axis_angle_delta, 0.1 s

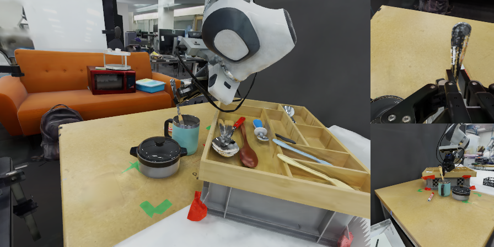R 630 77 170, -11 78 -62, 99 12 -2, 13. Camera 273 -358 354, 61 67 -43, 76 -64 7

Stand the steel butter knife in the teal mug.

position: 0.1 -0.1 -0.4; rotation: -0.05 -0.97 0.23 0.9; gripper: 0.0
